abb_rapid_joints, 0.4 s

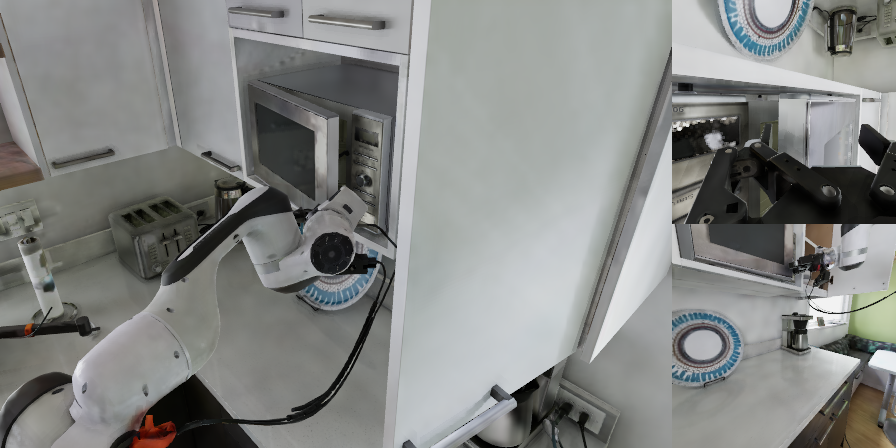R joints 70 -20 -57 -100 49 140 -71, 650 151 562, 59 76 -27, -79 62 0, 87. Camera 21 -594 1058, 59 65 -48, 74 -67 0
MoveAbsJ [70.4,-19.9,-56.9,-100.5,48.6,139.7,-71.0], vmax, fine, tool0;
g_MoveTo 86.6;

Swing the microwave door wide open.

MoveAbsJ [62.6,-25.3,-44.6,-108.4,43.7,146.2,-65.7], vmax, fine, tool0;
g_MoveTo 86.7;
